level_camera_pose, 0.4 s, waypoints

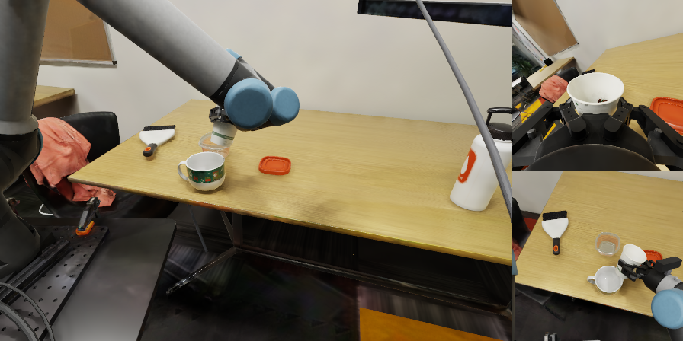R -87 314 792, -50 43 75, 85 42 33, 77. Camera 518, 0 52 86, 100 0 0
R478579448450543575585542533077

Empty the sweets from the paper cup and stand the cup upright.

R477576449448543574584543533077
